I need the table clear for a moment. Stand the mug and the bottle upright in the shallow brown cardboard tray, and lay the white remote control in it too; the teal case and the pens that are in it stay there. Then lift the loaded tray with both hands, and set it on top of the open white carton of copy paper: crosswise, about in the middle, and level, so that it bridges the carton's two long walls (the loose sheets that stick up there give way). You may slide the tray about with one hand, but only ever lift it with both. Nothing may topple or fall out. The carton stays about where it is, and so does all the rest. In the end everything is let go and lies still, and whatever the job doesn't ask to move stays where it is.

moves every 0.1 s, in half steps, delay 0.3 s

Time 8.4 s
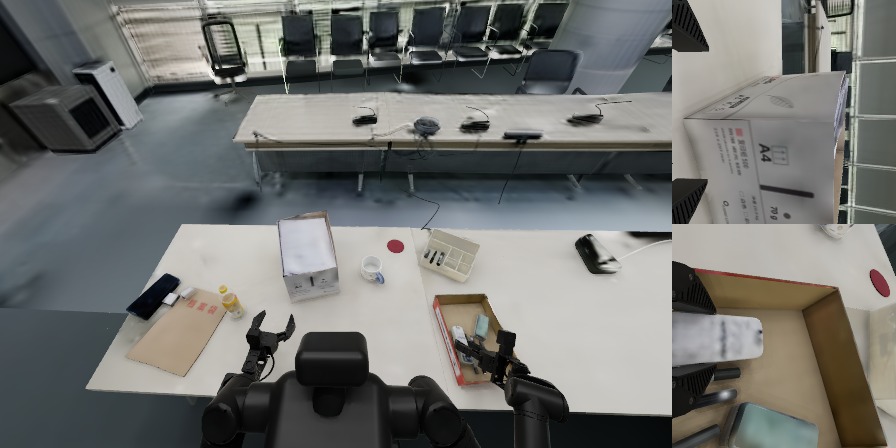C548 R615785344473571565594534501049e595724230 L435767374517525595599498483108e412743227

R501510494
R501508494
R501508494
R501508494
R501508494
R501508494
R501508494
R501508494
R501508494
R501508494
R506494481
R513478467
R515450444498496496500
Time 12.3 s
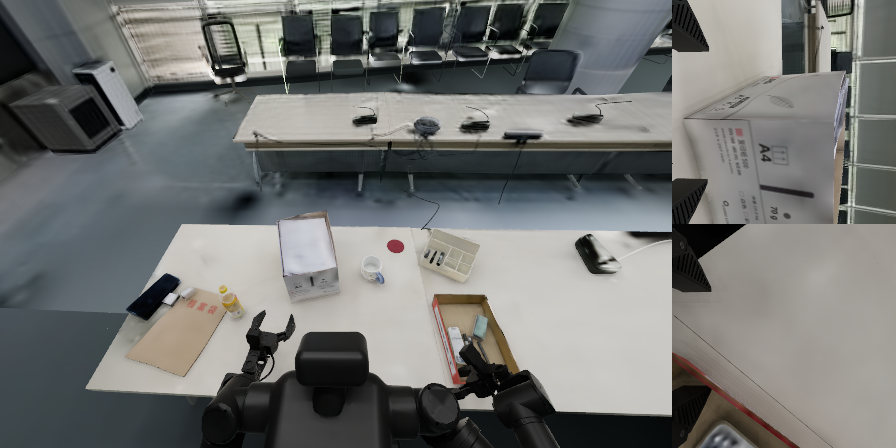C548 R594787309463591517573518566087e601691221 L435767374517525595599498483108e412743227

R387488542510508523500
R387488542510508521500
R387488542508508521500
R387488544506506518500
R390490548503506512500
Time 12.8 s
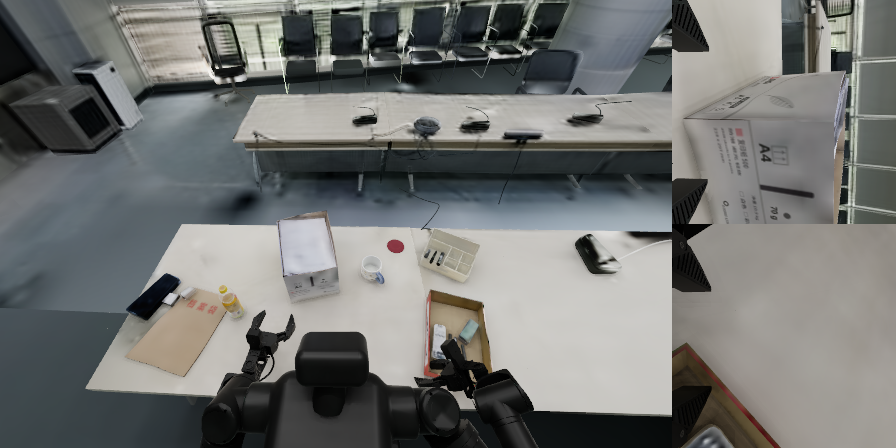C548 R567785318448581527575528560087e598704221 L435767374517525595599498483108e412743227

R388490550500502504500
R388488556498500500500
R389486562498500500500
R392484570500500500500e447638659
R390482576500500502500e476584665
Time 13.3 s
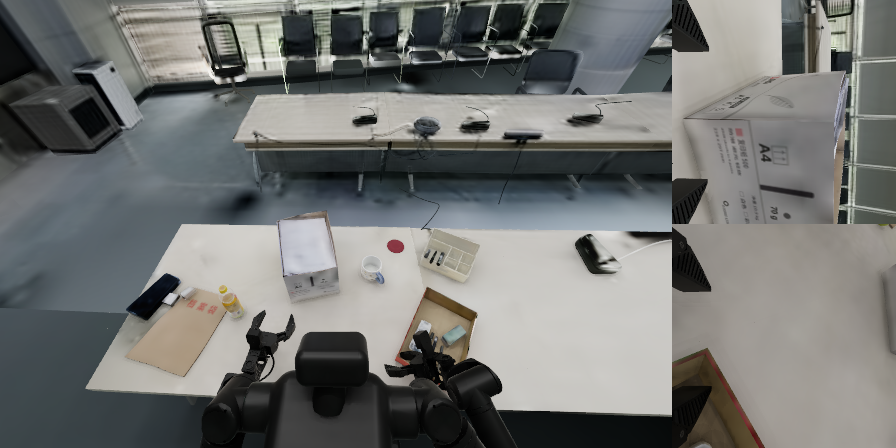C548 R541785328444577530577535554087e596724232 L435767374517525595599498483108e412743227

R396490577496500498500e504542668
R390494580492504497500e515518669
R387498582492506497500e502508664
R392504580494510495500e474512643
R404500575498510496500
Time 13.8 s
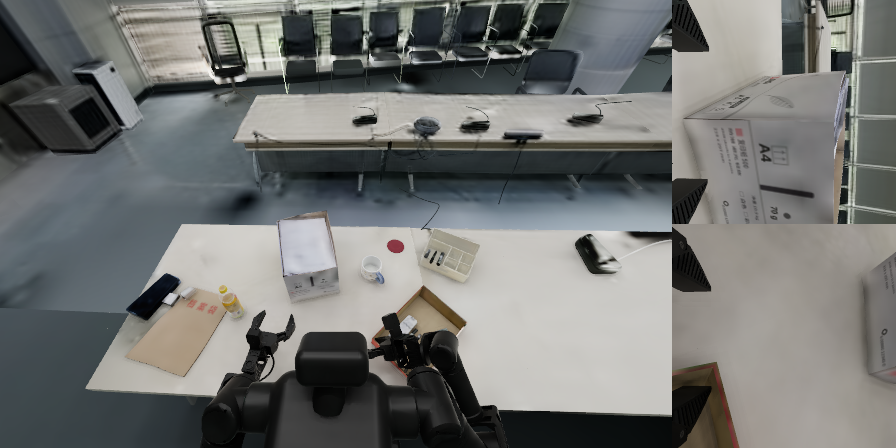C548 R518784343446578530579535551087e589748263 L435767374517525595599498483108e412743227

R412494576500514500500
R417494581500516500500
R423496585500516500500
R427494587500514500500
R441494579500512500500
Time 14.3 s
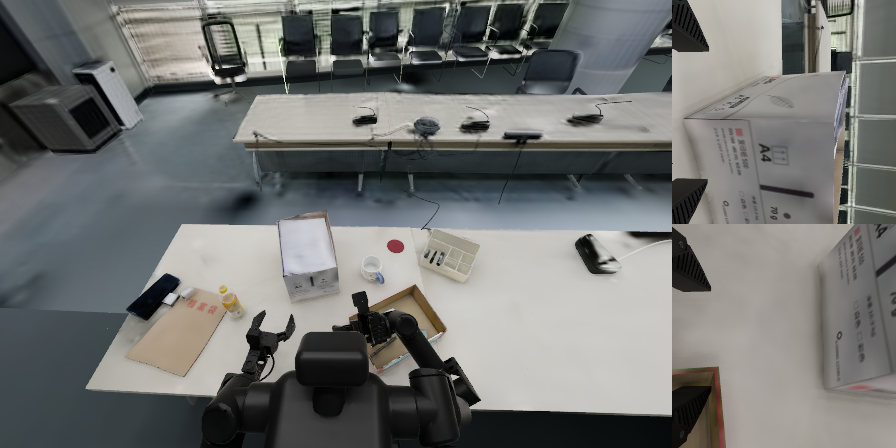C548 R497784362453581533585533540087e582752291 L435767374517525595599498483108e412743227

R452494570502512500500
R466496553502510500500e480484544
R473496536500506500500e495482539
R490498519
R497498506
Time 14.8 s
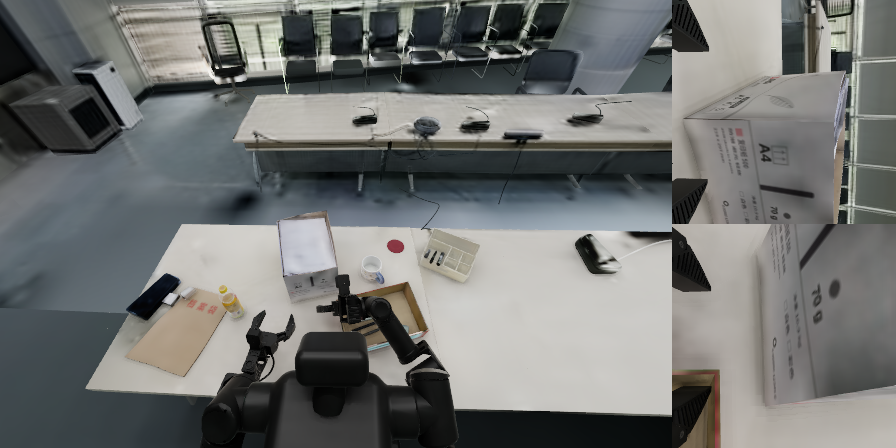C548 R482784383459582540591532528087e563753306 L435767374517525595599498483108e412743227

hold
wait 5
R509488491 L488496499498498500500
R521476482 L476492496496496500500
R532446479 L457484494492494503500e454478498
R538420477e546476516 L445482493490494503500e442472497
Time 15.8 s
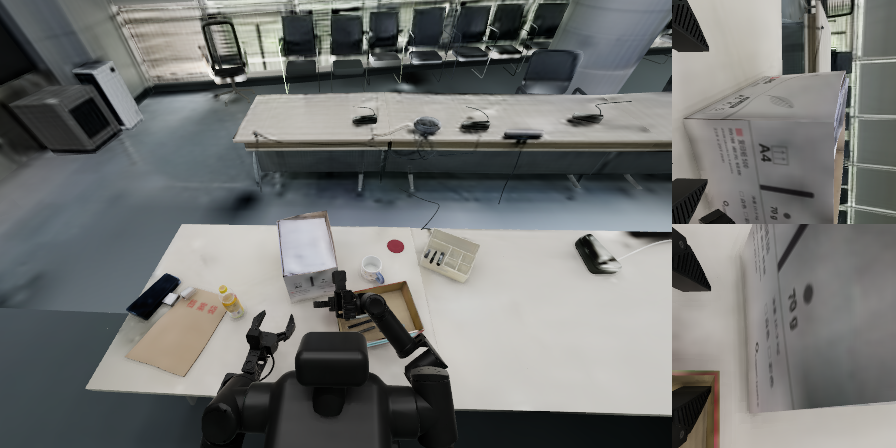C548 R479783387460582541591532525087e563750312 L434767373517526595599498483108e411743227

R562430519501492494500e564446549 L435474492488494505495
R587456557503484484500 L423474491486490503495
R604478587502486478507 L415464491486488505494e464476499
R603488598502484480507 L407464490486488505500e456476504
R603494598502482478510e536404565 L407464490487490507495
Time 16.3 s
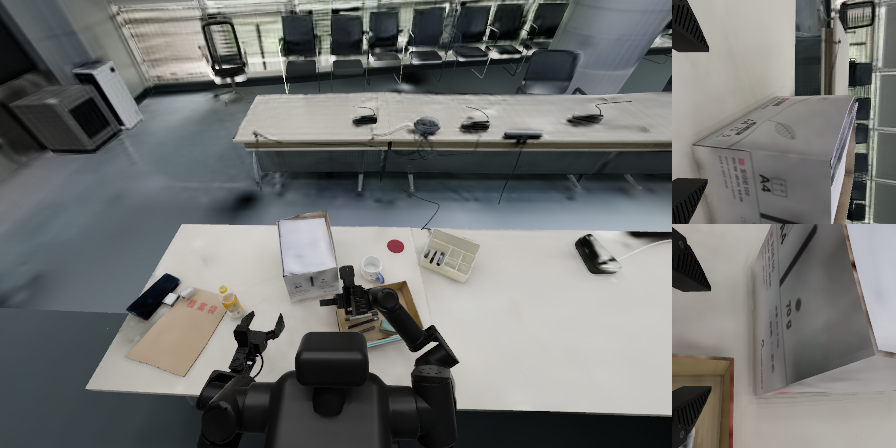C548 R487771383459583538590532528087e571746315 L424764372513534593599497488108e404739226

R605494597502482478507e526400564 L403466490484488505500
R607492597502482476508 L409462492486488505500
R605490595500484478506 L409462494489488507500
R588488587500484482507 L421468495491490507500e454484524
R583488581500484482505e511394533 L427472496490490505500e454480522
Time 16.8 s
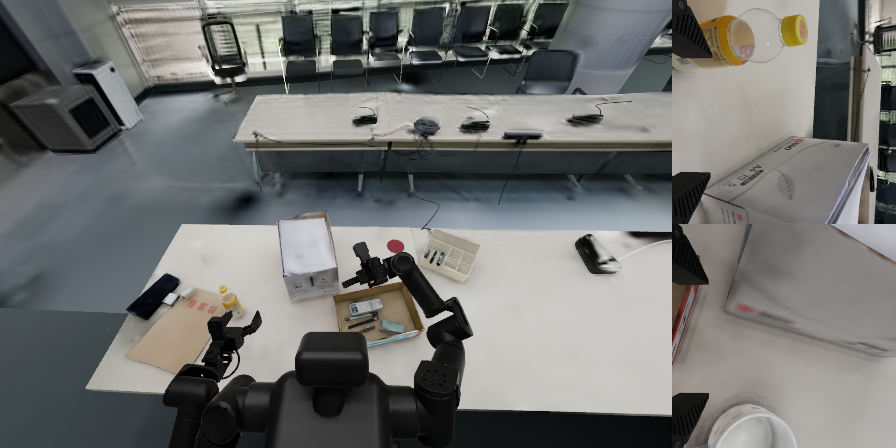C548 R514769407470590532588513546098e580722332 L401757368503549587600496499100e395735228

R574492564500488482500e514400525 L445484495490492503500
R573492554502492482500e510420517 L456484498494494505500
R547494528501496490500 L478490498
R517500507 L488496501
R508502499 L496500500
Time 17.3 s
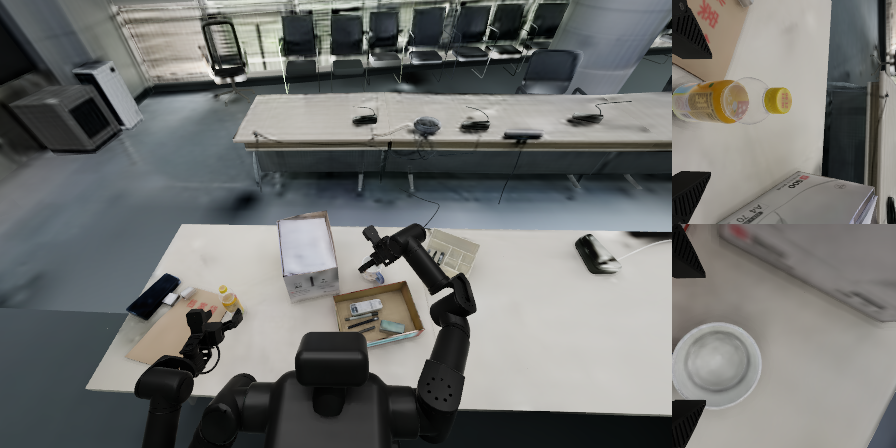C548 R532768425477593528582503557106e580703341 L385751366495557582600499506099e386733234

R504500500
R504500500
hold
hold
hold
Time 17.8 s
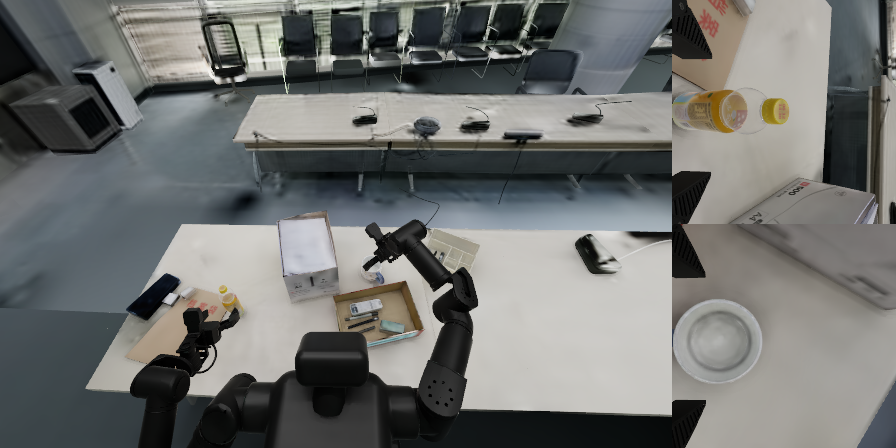C548 R535768427480594528581500558106e580698342 L383750366494558582600500507099e384732235

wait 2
R498514504 L499510512
R497526508 L496520524
R493544509500502498500 L496538545
R491552511 L493550561
R489556511 L498556564
R491556511e481506508 L500554564
R491546509e482504506 L500540548
R499532506 L503528534
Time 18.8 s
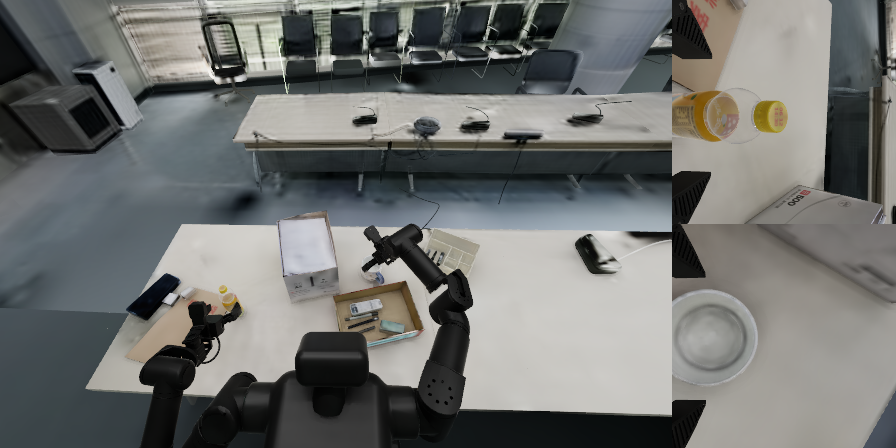C548 R534776430481594529582499557106e578701343 L381757377493557582600501507099e381734242

R496516504500502500460 L502514518500500498460
R498510500498502500460 L501506506500500498460
R496504500498500502460 L500502502500500500460
R500500500500500500460 L500500500500500500460
R500500500500500500460 L500500500500500500460
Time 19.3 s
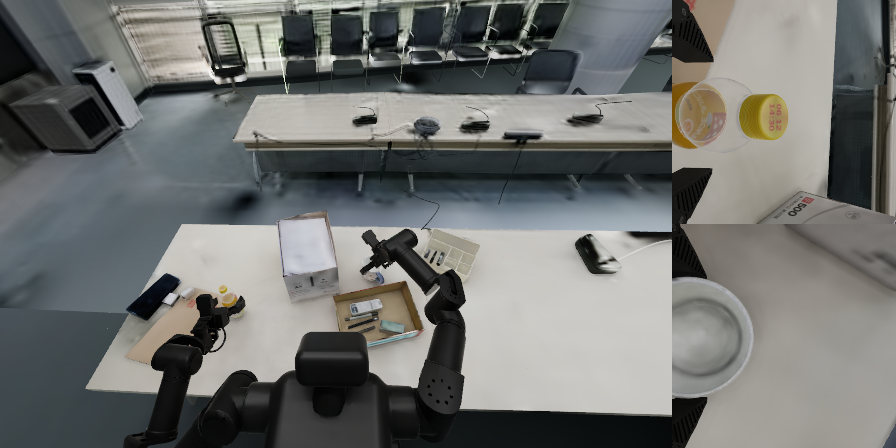C548 R533784432481594528582499557098e575703343 L380765386494558581600500507086e378736250

R498500498498500502460 L500500500500500500460
L500500500500500500460
L500500500500500500460
hold
hold
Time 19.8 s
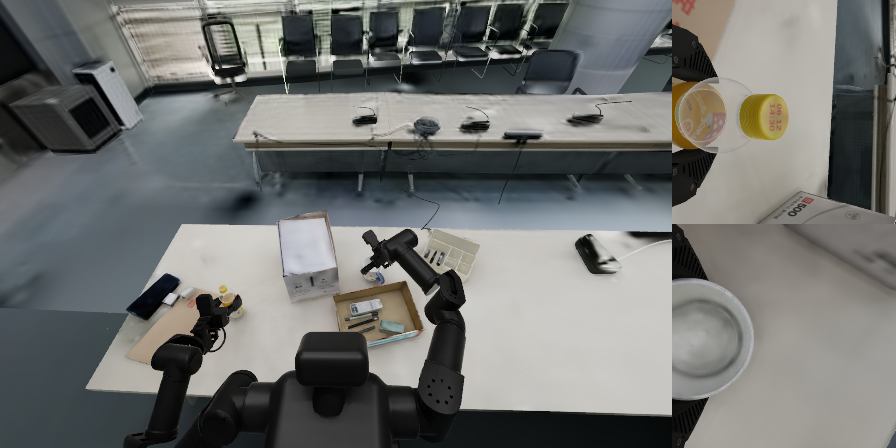C548 R533784432481594528582500557094e575703343 L380765386494558581600500507061e377736250

R498486500 L500480500
R500470500 L500460500
R498448502 L500416504
R499434506 L504388504
R500430502504506500490 L540386499504510504490
R504434498504510500490 L577404489504518504490
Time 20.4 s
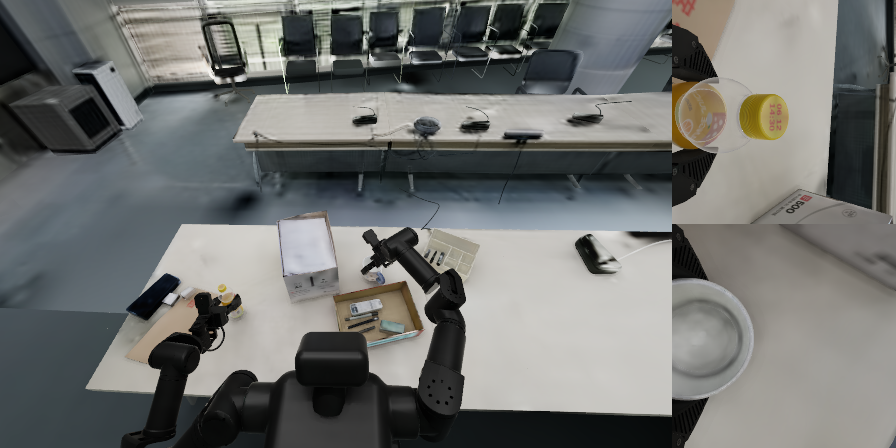C548 R534783430481595526582501557094e575702344 L381762385495559581600499507061e377735251

R503438490502514504490 L611446482504522502490
R507444487502518502490e518488494 L623480479504524502490
R508454479502522504490e523496490 L636500474500528502490
R518460478502528502490 L636500474500530502490
R522476472500532502490 L636500476500530500490
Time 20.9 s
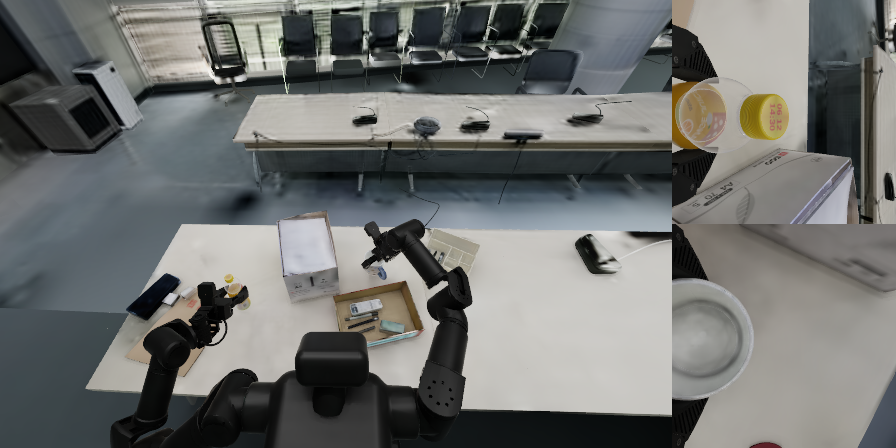C548 R535767428484595528587500549094e577698343 L399741383505558581600500494061e371732260

R515488467500536502490 L638502474500528500490
R521498460500538502490 L638502472500530500490
R520500458500538502490e555520461 L640502470500530500490
R524502456500542500490e555514459 L638502472502530500490
R524504452500544498490 L640506468500530500490
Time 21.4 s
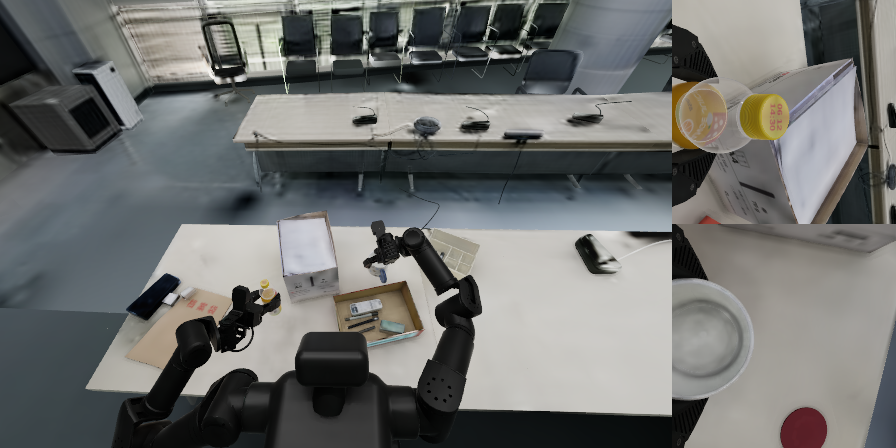C548 R539760422492594532597499526094e583702340 L429741377522558578596500473061e368729265

R522506448500546500490 L638506468500530502490
R521504446500548502490 L636506468500530502490
R523500446500550502490e537494469 L646502469500532500490e581594627
R523502446500550500490e540456478 L656496468500534498490e609602627
R530500447502548496490 L646492473502532500490
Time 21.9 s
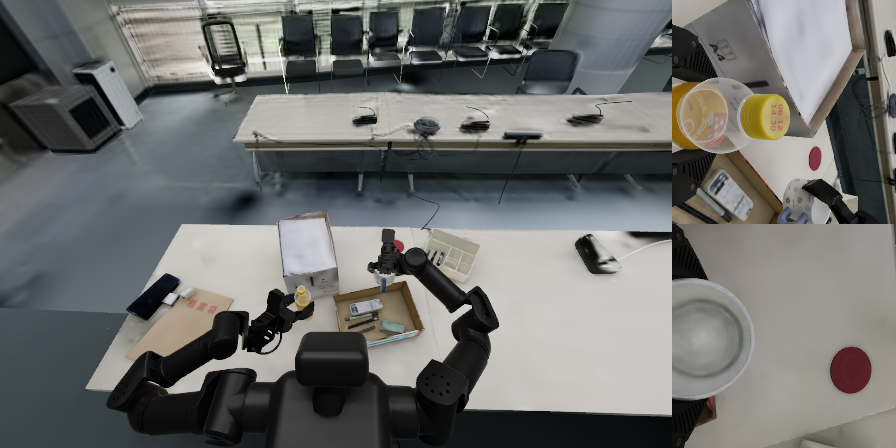C548 R546761409507594533598500480094e595708329 L466742370542558570585500448061e364718289

R530498447502548498490 L636496476502530500490
R528498447502548498490 L636498474502530500490
R530496449502548498490e505422508 L634502474502528500490
R526494454502542498490 L626502475500526500490
R527492462502536496490 L616502474500524500490
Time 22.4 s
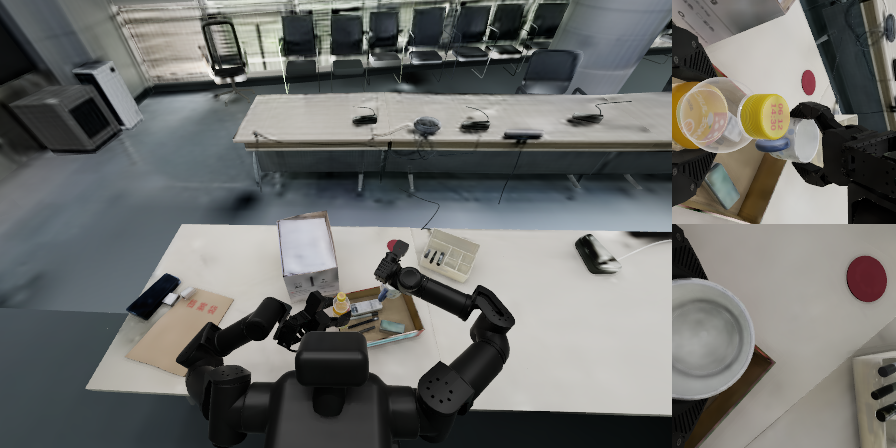C548 R551763397519595527581501441094e603700325 L499742363558558557570499428061e386736315

R515496469500528498490 L585500483500516500490
R510496477500520498490 L559502487500512500490
R503494490502508500490 L530500495502506502490
R500494498 L510498497
R498496502
